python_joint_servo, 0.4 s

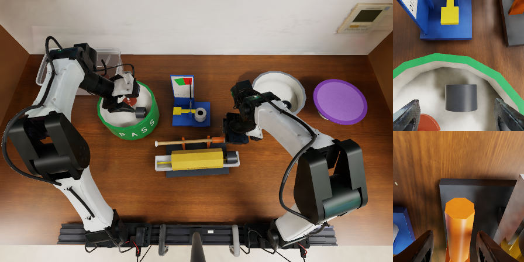R joints 17 105 71 -52 -16 104, 317 -101 85, 0 30 -96, -100 -7 -2, 38. L joints 9 122 108 -78 34 101, 416 224 156, 6 -57 -82, -100 0 -7, 62. Camera 43 1 785, 39 1 -92, 1 -100 0
right.servo_j([0.298, 1.825, 1.242, -0.907, -0.278, 1.821])
right.gripper.move(0.038)
left.servo_j([0.165, 2.126, 1.884, -1.357, 0.595, 1.757])
left.gripper.move(0.062)

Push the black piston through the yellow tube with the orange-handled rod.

right.servo_j([0.314, 1.853, 1.232, -0.893, -0.251, 1.842])
